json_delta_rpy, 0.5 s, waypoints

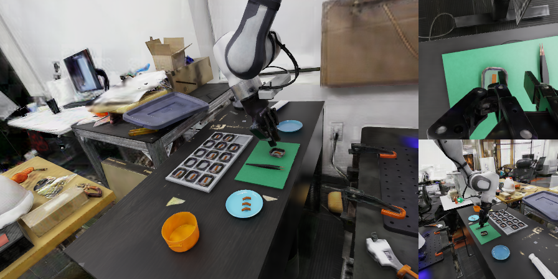R 423 -63 76, -37 1 -93, 14 99 -4, 28. Camera 225 530 450, 54 -70 -47, -84 -50 -22

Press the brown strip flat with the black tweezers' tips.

{"arm": {"position": {"x": 13.7, "y": 53.4, "z": -9.3}, "rotation": {"roll": 7.3, "pitch": 30.3, "yaw": 7.3}, "grip": 0.32}}
